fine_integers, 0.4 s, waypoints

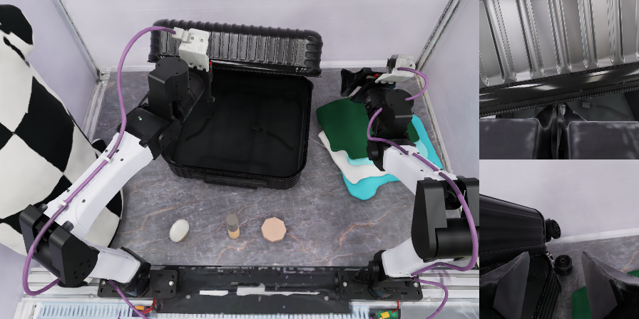R 475 -256 275, 99 13 10, 16 -94 -31, 57. L 402 106 359, 93 -30 -21, -31 -95 -2, 0. Camera -171 5 969, 49 4 -87, 1 -100 -4
47463,-25615,27499,-18970,1763,-20571,5665,40168,10595,35887,22775,-3824,18402,0

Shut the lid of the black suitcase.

46227,-25968,26913,-18653,2230,-17575,4968,36543,11155,31034,22645,-3590,18574,0
